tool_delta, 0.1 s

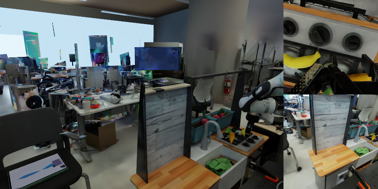R 735 539 1005, 2 98 17, -66 14 -74, 44. Camera 636, 0 25 97, 100 0 0

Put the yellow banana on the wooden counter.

R501494491505488519499
